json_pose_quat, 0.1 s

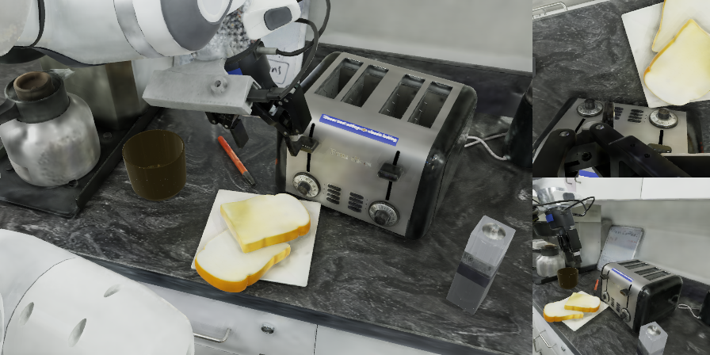R 345 -97 230, 11 -27 -96, 23 94 -24, 79. Camera -210 -244 700, 71 19 -68, 26 -96 0
{"arm": {"position": [0.345, -0.097, 0.230], "rotation": [0.070, 0.109, 0.983, -0.131], "gripper": 0.079}}

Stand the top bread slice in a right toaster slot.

{"arm": {"position": [0.379, -0.061, 0.189], "rotation": [0.035, 0.178, 0.966, -0.185], "gripper": 0.074}}
